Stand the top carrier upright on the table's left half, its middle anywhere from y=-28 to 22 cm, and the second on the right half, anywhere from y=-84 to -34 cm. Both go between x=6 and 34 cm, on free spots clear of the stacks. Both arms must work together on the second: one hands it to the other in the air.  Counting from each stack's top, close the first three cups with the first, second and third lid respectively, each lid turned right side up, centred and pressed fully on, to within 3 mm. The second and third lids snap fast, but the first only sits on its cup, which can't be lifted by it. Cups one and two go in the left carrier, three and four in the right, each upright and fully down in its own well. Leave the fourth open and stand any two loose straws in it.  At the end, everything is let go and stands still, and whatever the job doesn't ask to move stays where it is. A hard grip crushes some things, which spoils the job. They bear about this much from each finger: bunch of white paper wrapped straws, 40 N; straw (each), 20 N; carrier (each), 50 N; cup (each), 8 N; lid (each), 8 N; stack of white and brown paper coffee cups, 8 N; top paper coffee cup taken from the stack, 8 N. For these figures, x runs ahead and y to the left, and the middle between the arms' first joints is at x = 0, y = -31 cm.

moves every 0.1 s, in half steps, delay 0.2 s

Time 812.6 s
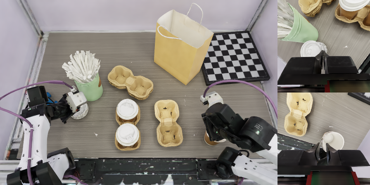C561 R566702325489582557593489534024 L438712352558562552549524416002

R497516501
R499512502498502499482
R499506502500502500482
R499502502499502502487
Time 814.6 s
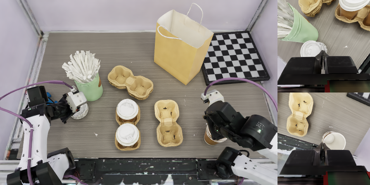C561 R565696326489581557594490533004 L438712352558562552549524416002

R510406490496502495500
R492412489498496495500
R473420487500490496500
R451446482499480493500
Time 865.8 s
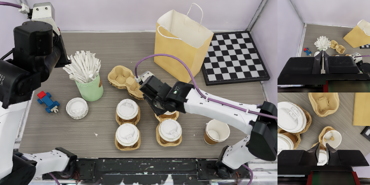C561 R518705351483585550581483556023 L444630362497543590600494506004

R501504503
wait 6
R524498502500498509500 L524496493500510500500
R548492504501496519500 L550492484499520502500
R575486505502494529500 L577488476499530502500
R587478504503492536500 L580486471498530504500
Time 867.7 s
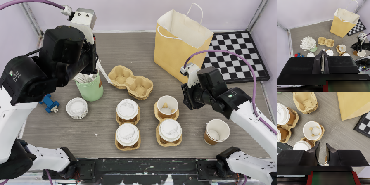C561 R549698355461574556585505552023 L471630356529545584595497469004

R485504482501474519500 L584524501499532502500
R470510479498476512500 L581520499502532501500
R476512482497482510500 L586522497501534503500
R481512485498486508500 L589522496502536501500
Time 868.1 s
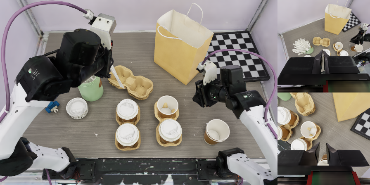C561 R554696356453569556582511556023 L483636355540548578589498455004

R483512486496488507500 L583518498500534500500
R485510490497490505500 L586524497500536500500
R489502494500494504500 L589522496500538500500
R494498499 L584520494500536500500
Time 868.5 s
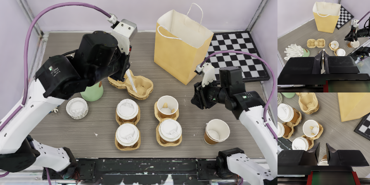C561 R553698354449568552579513559023 L495640355551550570581499442004

L587524491500534500500
R498498504 L587524491500532500500
R501498503 L583524491500530500500
L557516495501522498500
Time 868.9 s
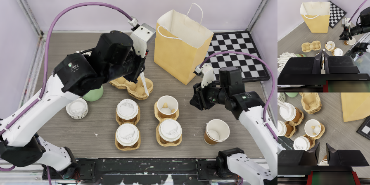C561 R552698354447568551578515561023 L507644354561551561571500430004

L546512496501516498500
L537508495502510496500
L540508494504508497500
L537514495501508498500
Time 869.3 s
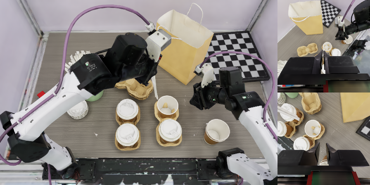C561 R552698354447567552578514561023 L516648353566551555564499423004

L530514499
L524512502
L522508501
L522510498501504498500
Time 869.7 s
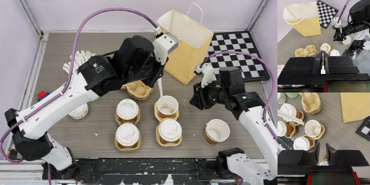C561 R552698354447567552578514561023 L520650353567551553562500422004

L522510498
L516510500
L513506501
L508504502
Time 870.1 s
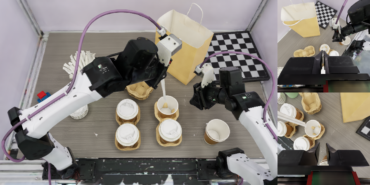C561 R552698354447567552578514561023 L522651353568551552561499421004

L504502500
hold
hold
hold
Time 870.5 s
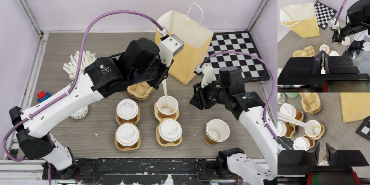C561 R552698354448568552578514561023 L523651353569551552561499421004

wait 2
R491506509495502497500 L504508500500502500500
R483512518489506494500 L507516499501502498500
R468518528482506490500 L505526496505502496500
R458516539479506488500 L502528492507504492500
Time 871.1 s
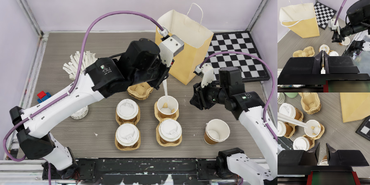C561 R551699354448569551578514561023 L524653353568551552561499421004

R452506549482506490500 L493518487510502485500
R451498551488506493500 L484496487514502478500
R452496549493506496500 L481486485518500471500
R451496551495504497500 L482484488521500470500
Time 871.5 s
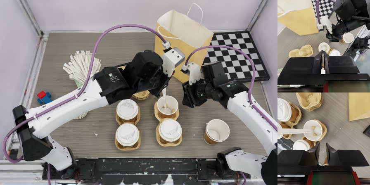C561 R543706358454580539579517559023 L523666351569552551560500420004

R456504547 L483492489520500472500
R463508541 L483496493520498472500
R476512530 L484496496519498474500
R484514525505502503500 L481494497519496474500
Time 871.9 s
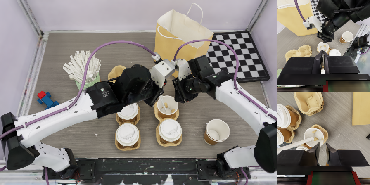C561 R538709362456582535579517558023 L520671347573544552558499419004

R490516518 L483490498520496472500
R496526507500502500500 L484492496520496472500
R500524500 L481494497519496474500
R500516500 L483494498519496474500
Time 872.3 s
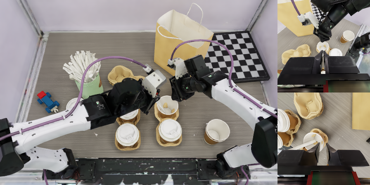C561 R536711365455581538579517558023 L517677345576536554558499419004

R498508504 L483492498519496474500
R498504504 L483492498519496474500
R497504501 L487490499518496476500
R497504501 L488490500516496479500
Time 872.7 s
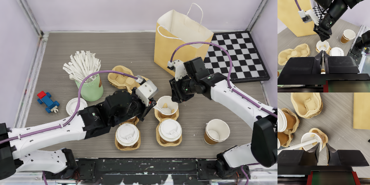C561 R537712365456581538580516558023 L514683343579526556558499418004

R497504501 L492488502512496482500
R499504502 L492486502510496485500
R500504500497500501485 L494486503509496487500
R500502500498500499485 L492488502509496489500
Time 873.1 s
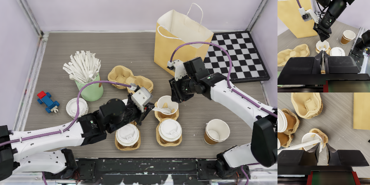C561 R536713365456581537580517558023 L513686342580520557558499418004

R500498500500500500489 L494486503508496490500
L493482505507496492500
L494478506506496494520
L494478506506496494520
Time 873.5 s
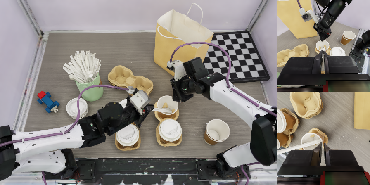C561 R536713365456582537580517558007 L513687342581517557558499418004

L494482506505496496515
L494482506505496496500
L494486503504496497500
L496490503
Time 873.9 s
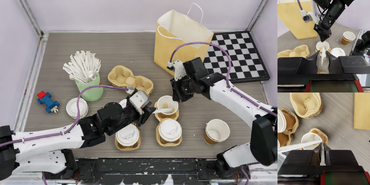C561 R536713365456582537580517558007 L513686342580515558558499419023

L497496501
hold
hold
hold
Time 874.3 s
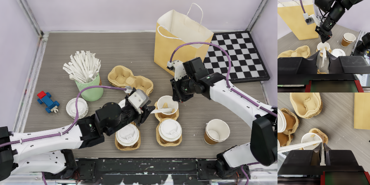C561 R536713365456582537580517558007 L512684343580513559560500420023

hold
R500498500500500500516 L500486500
R500498500500500500516 L500470500
R500498500500500500512 L498450499
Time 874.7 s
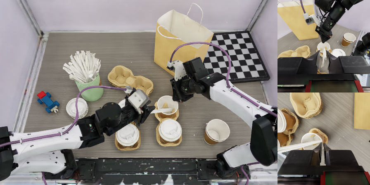C561 R536713365456582537580517558011 L512684343580513559560500420023

L499426497
R502490496498500499500 L486416488
R504482493496500498500 L471422477
R506470494 L451440464
